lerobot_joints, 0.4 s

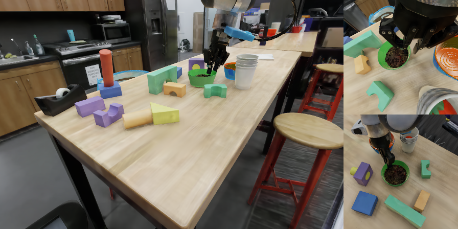R joints -4 27 -23 -103 29 123 -32, 600 -214 43, 5 24 -97, -18 -95 -24, 29. Camera 151 420 262, 66 -57 -49, -67 -74 -4
{"j1.pos": -4.0, "j2.pos": 26.9, "j3.pos": -22.6, "j4.pos": -102.9, "j5.pos": 29.0, "j6.pos": 123.3, "j7.pos": -31.6, "grip.pos": 33}

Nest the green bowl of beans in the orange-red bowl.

{"j1.pos": -3.9, "j2.pos": 26.9, "j3.pos": -22.6, "j4.pos": -103.0, "j5.pos": 28.9, "j6.pos": 122.9, "j7.pos": -31.4, "grip.pos": 32}
